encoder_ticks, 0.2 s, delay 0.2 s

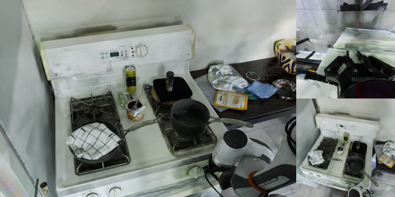R joints 27 -18 -61 -169 -78 164 41, 333 -108 103, 23 -14 -96, 2 99 -14, 37. Camera -103 363 1039, 69 -25 -68, -33 -94 1
2360,1844,1356,130,1159,3918,2510,37

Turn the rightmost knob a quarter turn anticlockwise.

2333,1853,1427,137,1026,3882,2650,23
